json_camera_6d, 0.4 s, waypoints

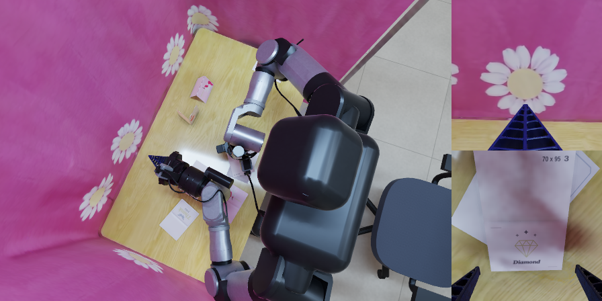R 47 -12 1172, 0 17 99, -97 26 -4, 102. L -268 23 1020, -86 -44 27, 45 -89 -2, 0. Camera 1193, -1 -17 -99
{"right": {"position": [0.047, -0.012, 1.172], "rotation": [0.261, 0.951, -0.167, -0.965, 0.257, -0.042], "gripper": 0.102}, "left": {"position": [-0.268, 0.023, 1.020], "rotation": [-0.249, -0.101, -0.963, 0.449, -0.893, -0.022], "gripper": 0.000}}

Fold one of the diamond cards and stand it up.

{"right": {"position": [0.050, -0.007, 1.200], "rotation": [0.260, 0.953, -0.157, -0.966, 0.257, -0.040], "gripper": 0.103}, "left": {"position": [-0.268, 0.023, 1.020], "rotation": [-0.249, -0.101, -0.963, 0.449, -0.893, -0.023], "gripper": 0.000}}
